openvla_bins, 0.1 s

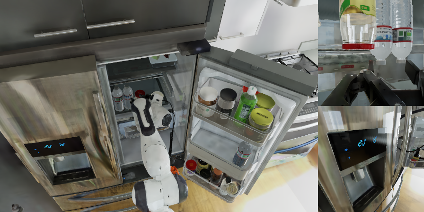R -139 -51 1484, -52 -36 77, -84 39 -39, 56. Camera 1235, 0 -69 -73

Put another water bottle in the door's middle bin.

124 125 130 132 125 129 162
